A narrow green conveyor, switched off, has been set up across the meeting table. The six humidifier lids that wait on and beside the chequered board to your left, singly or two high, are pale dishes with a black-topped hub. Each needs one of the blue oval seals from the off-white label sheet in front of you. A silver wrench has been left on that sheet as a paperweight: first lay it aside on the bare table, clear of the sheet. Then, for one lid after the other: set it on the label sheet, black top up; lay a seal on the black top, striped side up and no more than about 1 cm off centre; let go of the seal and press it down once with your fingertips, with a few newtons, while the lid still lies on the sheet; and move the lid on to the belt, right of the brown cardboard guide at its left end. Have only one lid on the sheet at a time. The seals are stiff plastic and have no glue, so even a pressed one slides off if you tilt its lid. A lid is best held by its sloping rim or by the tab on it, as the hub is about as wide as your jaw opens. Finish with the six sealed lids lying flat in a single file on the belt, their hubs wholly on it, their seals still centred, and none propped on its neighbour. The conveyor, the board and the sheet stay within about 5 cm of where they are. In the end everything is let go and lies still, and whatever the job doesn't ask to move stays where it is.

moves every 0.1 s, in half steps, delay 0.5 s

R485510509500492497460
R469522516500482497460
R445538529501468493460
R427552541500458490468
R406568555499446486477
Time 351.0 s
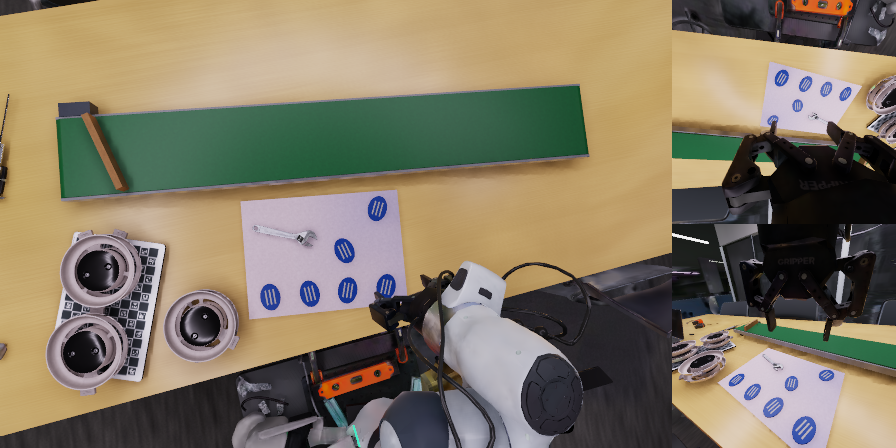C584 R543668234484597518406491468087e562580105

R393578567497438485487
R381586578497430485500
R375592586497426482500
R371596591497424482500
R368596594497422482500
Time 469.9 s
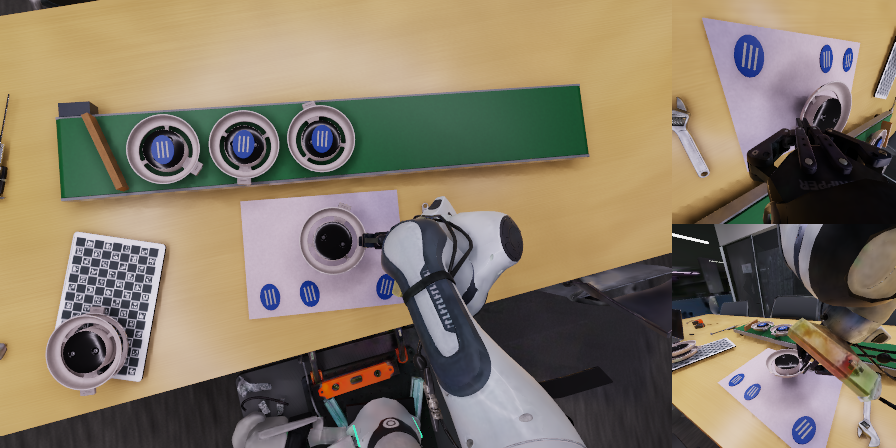C584 R533708254452588498412452499007e553575164

R512514526505502494493
R511510525505502494493
R511510525505502494493
R511510525505502494493
R509508520504502495493
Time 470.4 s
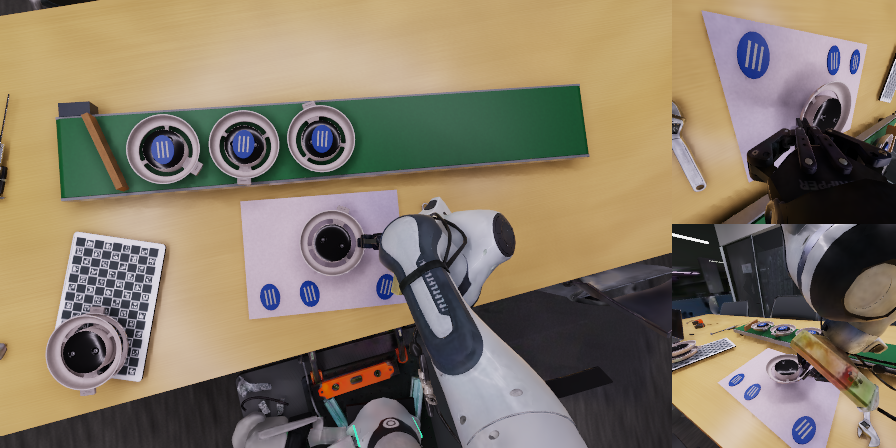C584 R533713254451587496413451499007e553576168

R504508514
R499504507
R497502503
hold
hold
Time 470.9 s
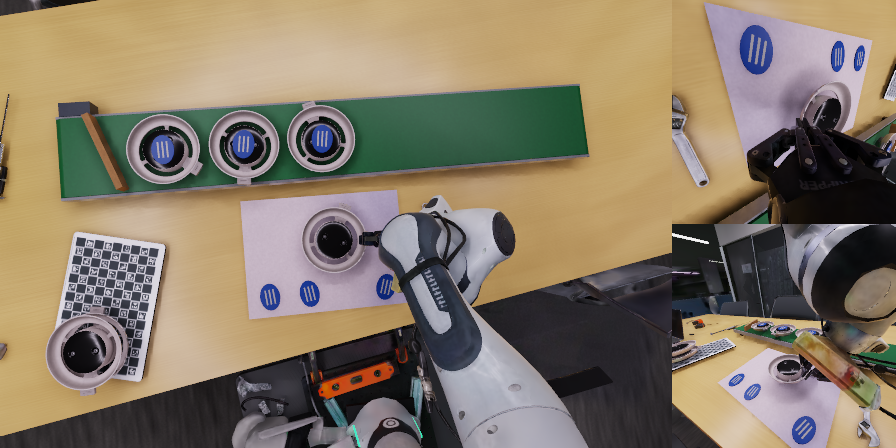C584 R534714255453588498412453499007e553576169

hold
hold
hold
hold
hold
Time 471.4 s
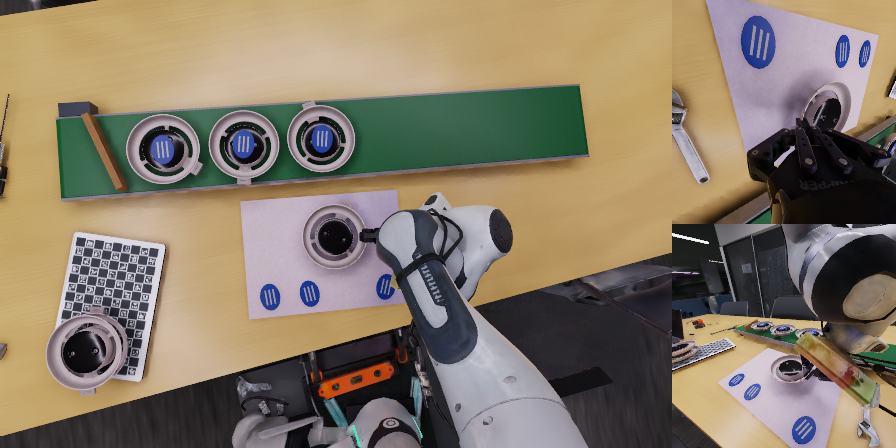C584 R535715257454589499411454498007e552577171

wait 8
R500498497500500500533
R500498497500500500533
R500496497500500500532
R500498497500500500523
R509482495500500500515
R519466495498500499506
R512442476500494490500
R502424457500490482500
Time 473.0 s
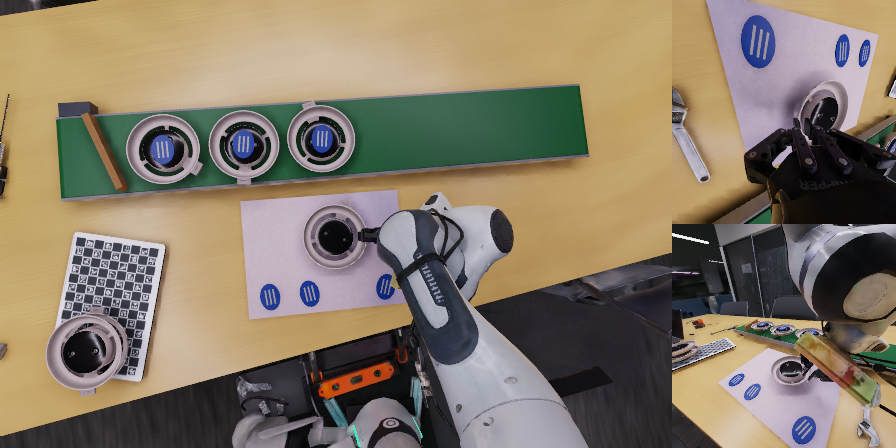C584 R535714257454589499411454498025e552577170

R456438422501484470500
R412458393504482464500
R380482375507480457500
R369500369511480452500
R380516375514482452500
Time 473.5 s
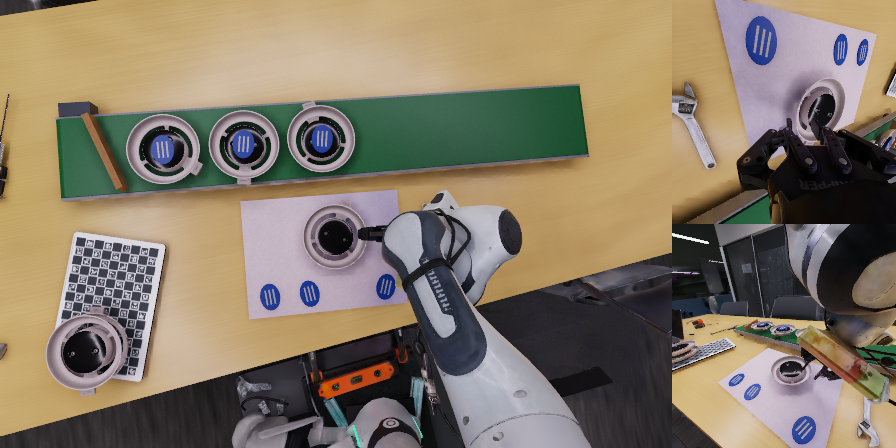C584 R537710258456590501410456496040e553576166

R391526387514482455500
R430552419512486461500
R458574450511488468500
R488582480508494478500
R500582497503498487500
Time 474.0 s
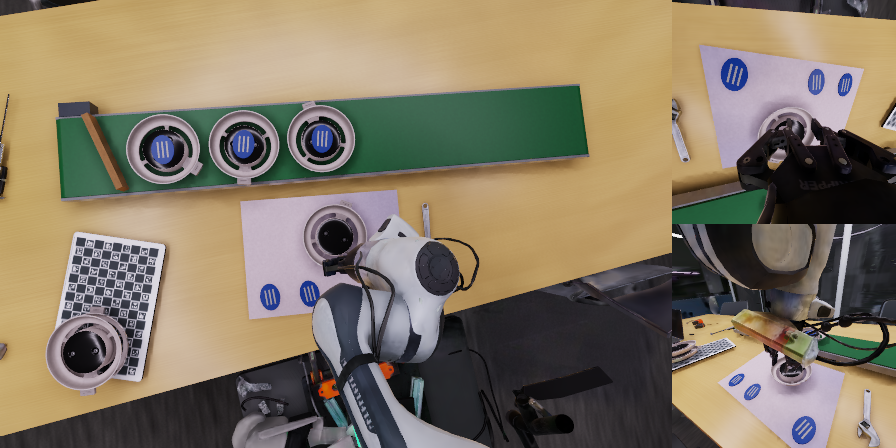C584 R517703240476597498404476483040e550572148

R504562508501502493500
R504540514
R503522513
R498512512
R497506510
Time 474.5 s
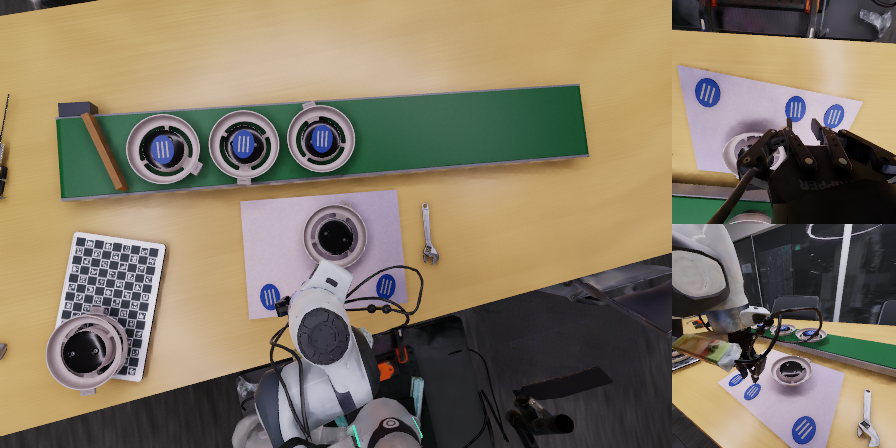C584 R504713225497600504404499472040e546572143

R497506510
R497506510
R498506509
R498506506
R499504502
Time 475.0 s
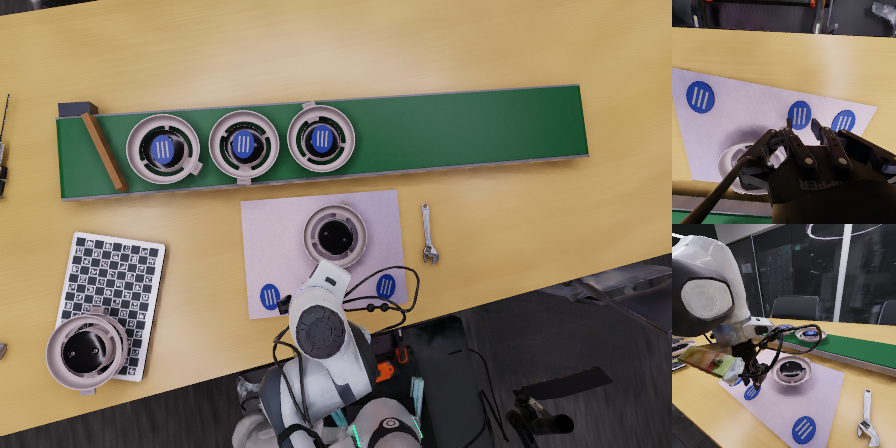C584 R505717226498600504404499473040e544572149

hold
hold
hold
hold
hold
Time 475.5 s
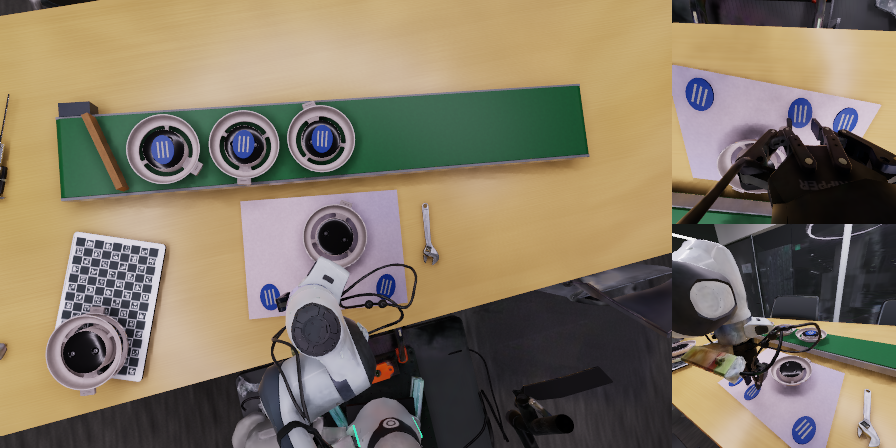C584 R504718227499600504404500473040e544572150

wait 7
R503502497497500500521
R505508494497502500521
R504510493496502499519
R506514489496502499511
R506518487493500499500
R506520487493500499500
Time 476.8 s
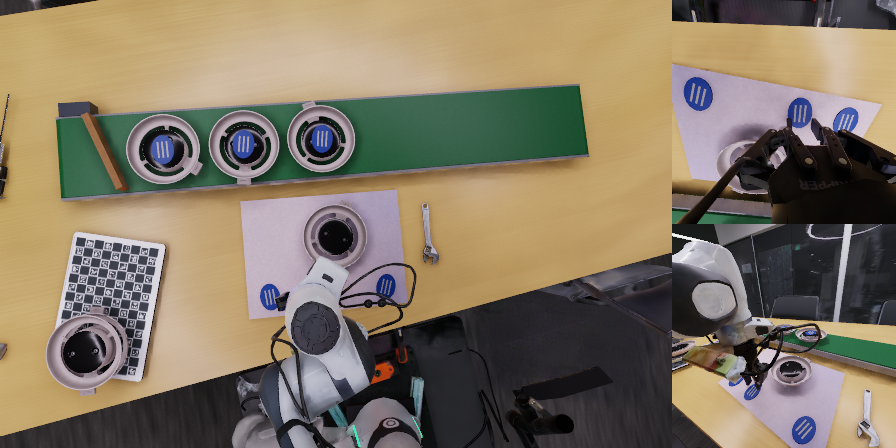C584 R504718227499600504404500473041e544572151

R504522485493500499500
R506524484491500498500
R504522485493500499500
R504524485491500498500
R504524483491500498500
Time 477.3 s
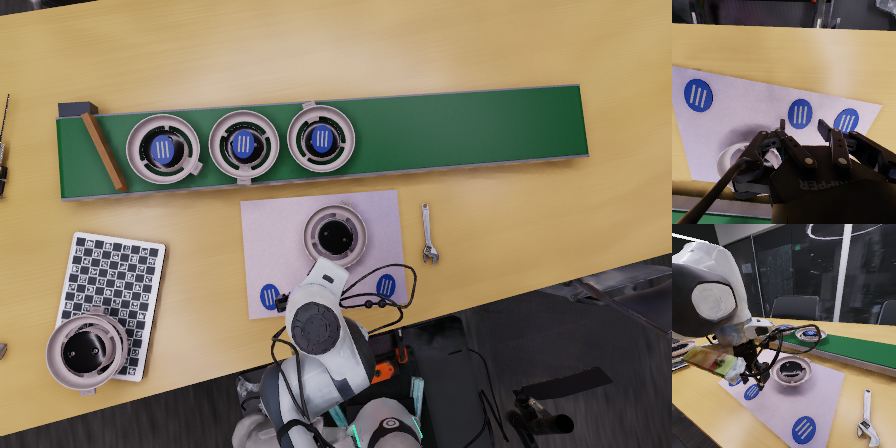C584 R504719226499600504404500474062e544572151

R504522485493500499500
R504524485491500498500
R503524484491500498500
R504522485493500499500
R500500500500500500500
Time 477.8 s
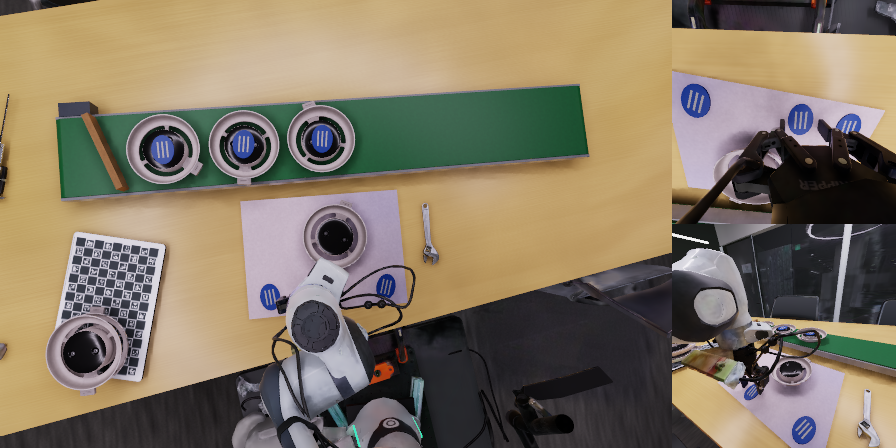C584 R505721225500600501404500474062e543573153

hold
hold
hold
R500502500500500500460
R500502500500500500460
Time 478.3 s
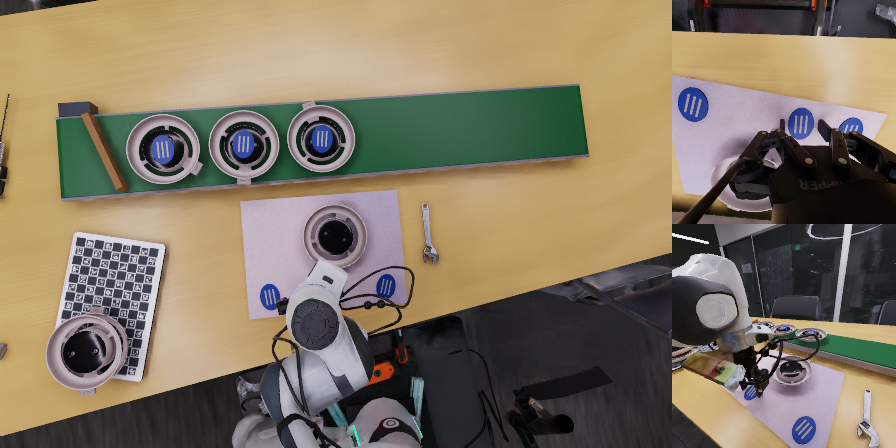C584 R505723224500600500404500474062e543573154

R501502498500500500460
R508504499498502499460
R510508498497502500460
R508508499498502499460
R508486499498500499460
R507464498
R509430505498504499490
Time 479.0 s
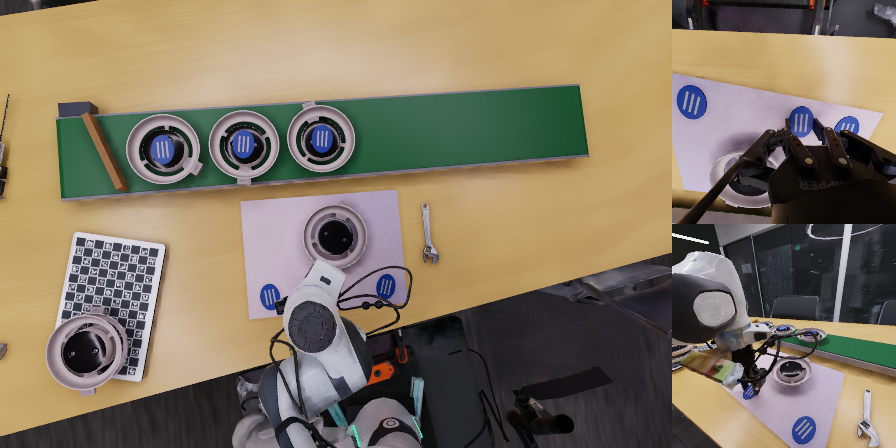C584 R504722224500600501404500473044e543573153

R510398510497506500490
R519394552499510502490
R530406587499512502490
R539438613497512503490
R546470626495510503490
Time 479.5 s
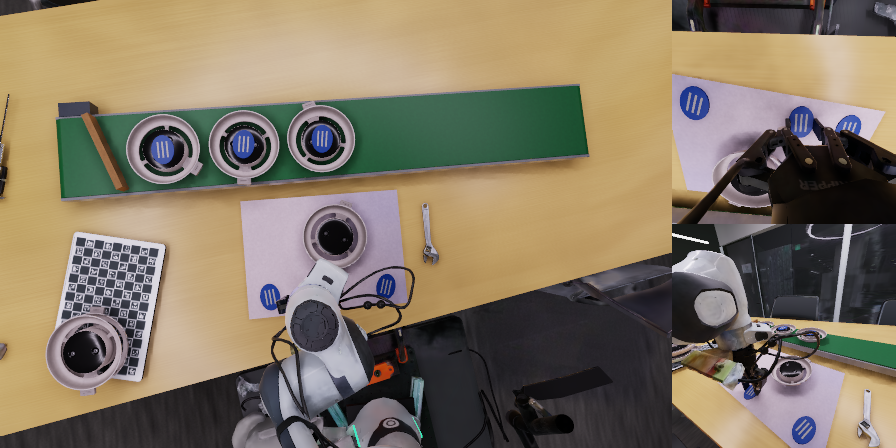C584 R505720224501600500403501475044e544573151

R542494622493508502490
R534510613492506501490
R517524592492502501490
R507530573492500501490
R497532547493498499490
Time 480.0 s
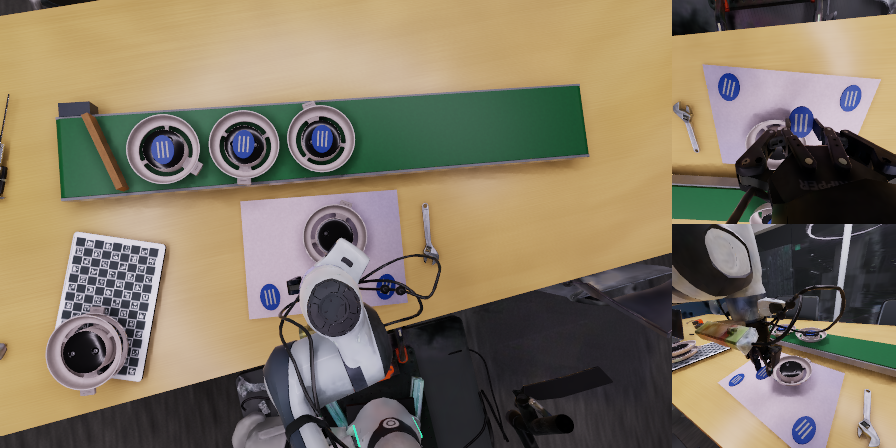C584 R512706237500600503401501485044e546572146

R491530529494496501490
R486526517
R484520513
R484510513
R486504514
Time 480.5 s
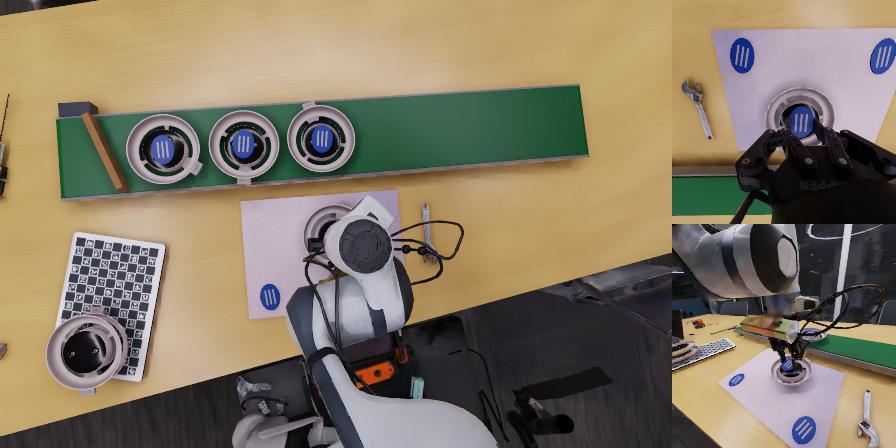C584 R520708254500600502400500492044e547574160

R486498514
R486496514
R486496514
R486496514
R487498510
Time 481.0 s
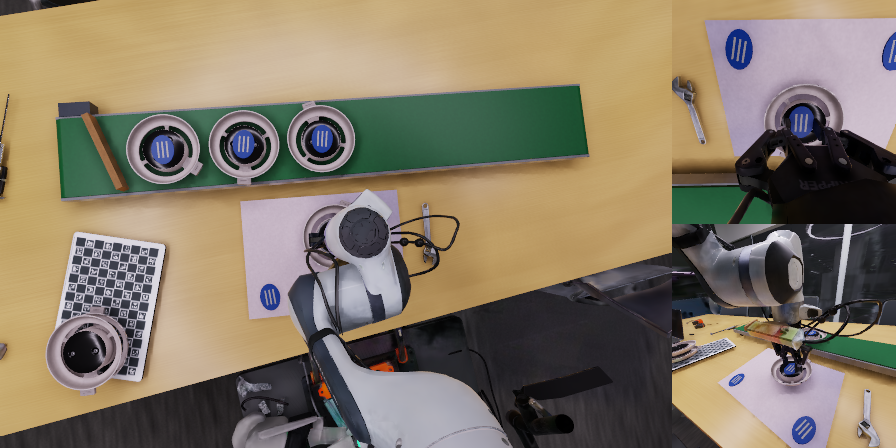C584 R521713255500600499400500492044e547576166

R488500505
R489500501
R493500499
R496500499
hold
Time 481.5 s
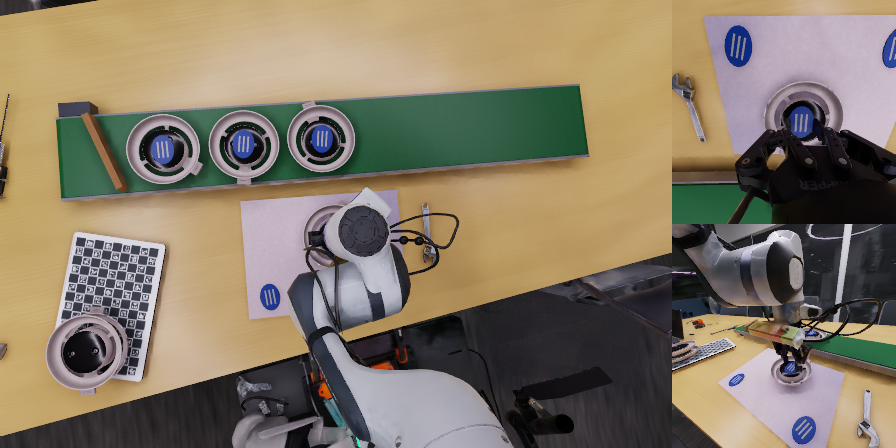C584 R520713257500600500400500492044e546576167

hold
hold
R501498498500500500526
R501498498500500500526
R501498498500500500526
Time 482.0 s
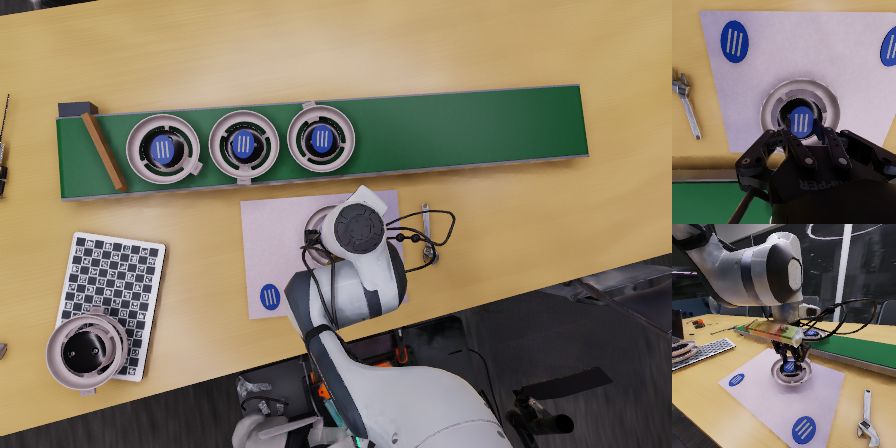C584 R519713257500600500400500491044e546576167

R501498498500500500520
R501498498500500500511
hold
hold
hold
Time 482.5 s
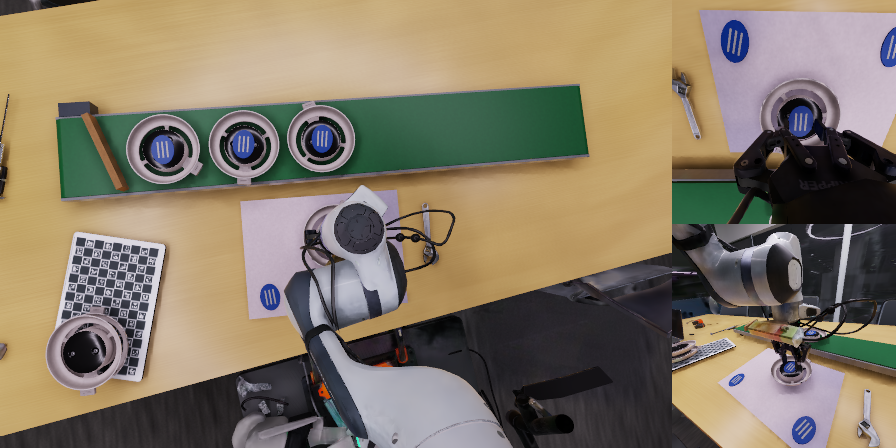C584 R519713257500600500400500490054e546576167

R500490503503502500460
R501480508504502501460
R501480508504502501460
R501482506503502500460
R501492498500502500460
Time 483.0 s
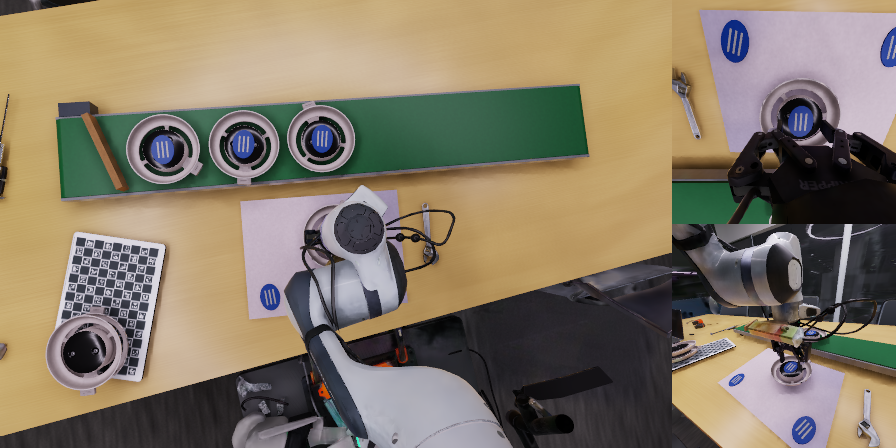C584 R519713257500600500400500490070e546576167

R502502494498502499461
R503508490497502500470
R503514487496502499479
R503518487496502499488
R503522484493502499500
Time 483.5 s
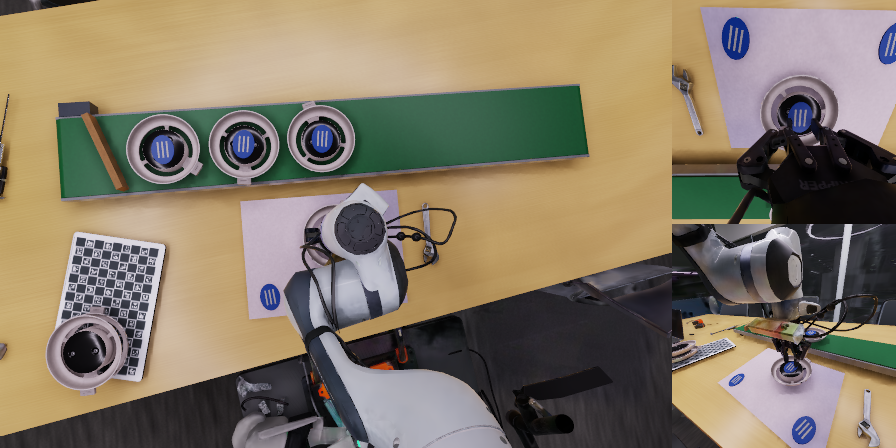C584 R518711259500600502400500490035e546576167

R503518487
R503514490
R502508491
R502508491
R502508491
